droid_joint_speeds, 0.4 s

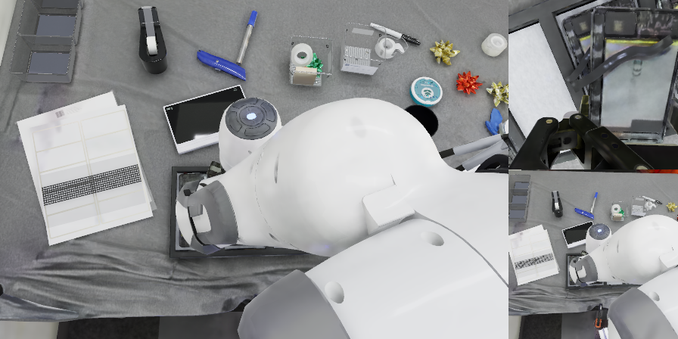R joints 27 16 -7 -149 3 165 36, 407 146 67, -1 -2 -100, 33 94 -2, 76. Camera 154 182 899, 35 -7 -93, -1 -100 7

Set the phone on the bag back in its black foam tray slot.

[-0.34, -0.07, 0.01, -0.15, -0.04, 0.09, -0.70, 0.59]
